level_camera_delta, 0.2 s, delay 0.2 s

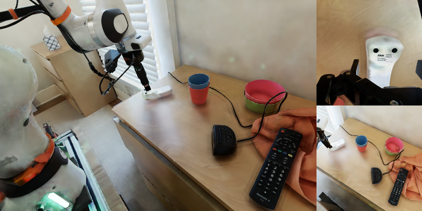R -117 371 624, 13 99 3, -26 1 97, 88. Camera 441, -11 61 78, 98 18 0

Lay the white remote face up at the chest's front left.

R481505497501500499500
